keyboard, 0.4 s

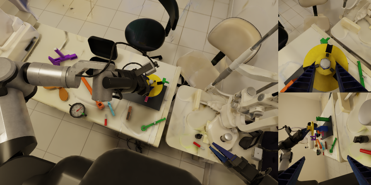R 310 630 -17, -59 32 74, 30 94 -16, 102. L 55 619 267, 64 71 30, 43 0 -90, 46. Camera 786, 0 94 33, 100 0 0

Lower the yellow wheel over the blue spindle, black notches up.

L> f15 x46
